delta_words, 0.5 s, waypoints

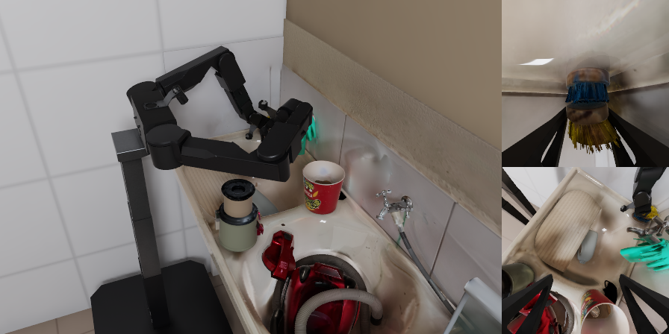R 79 835 1438, -33 83 44, 62 -16 77, 99. L 83 1077 1949, 59 61 53, -67 1 74, 53. Camera 1393, 0 56 83, 100 0 0

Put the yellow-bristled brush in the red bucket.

R right 0 open 1 L left 2 down 2 away 1 tipaway 0 close 40
